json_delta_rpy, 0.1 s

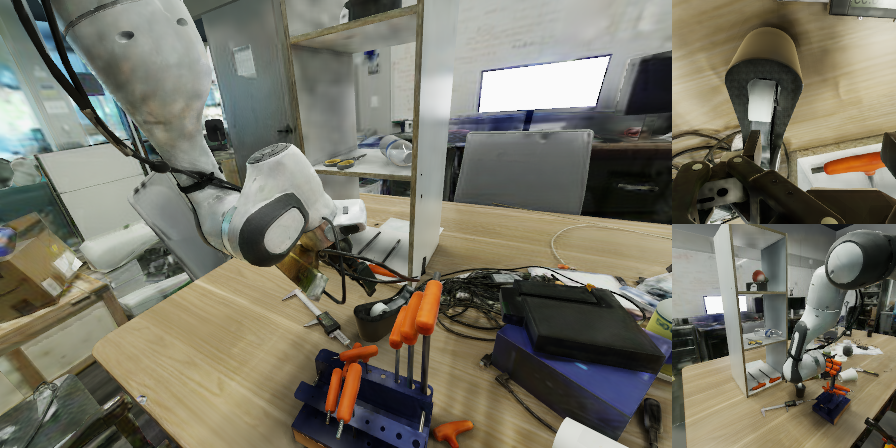R 612 -24 108, 40 -15 -91, 33 94 -1, 84. Camera 204 -277 479, 73 53 -42, 55 -83 -8

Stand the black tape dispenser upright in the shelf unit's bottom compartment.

{"arm": {"position": {"x": -0.7, "y": -4.8, "z": -6.1}, "rotation": {"roll": 0.3, "pitch": 0.4, "yaw": -0.3}}}
